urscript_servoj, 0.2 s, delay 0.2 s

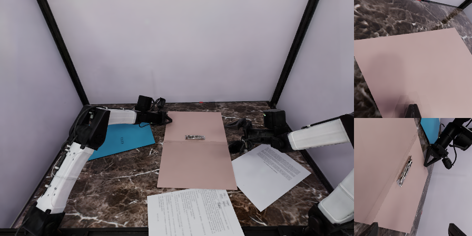R joints 16 92 37 23 -37 -106, 361 -209 105, 51 75 -42, 31 30 90, 79. L joints -24 150 115 -1 31 -19, 566 55 15, 41 -75 -52, -50 -66 56, 0. Camera -185 2 657, 77 1 -64, 0 -100 -2
servoj([0.2831, 1.5973, 0.6456, 0.3992, -0.6508, -1.8490]) # right
rq_move(46) # right
servoj([-0.4209, 2.6096, 2.0012, -0.0146, 0.5466, -0.3298]) # left
rq_move(255) # left

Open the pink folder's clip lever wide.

servoj([0.2653, 1.7604, 0.8442, 0.3359, -0.6168, -1.8631]) # right
rq_move(43) # right
servoj([-0.4230, 2.6249, 1.9880, -0.0795, 0.5271, -0.3285]) # left
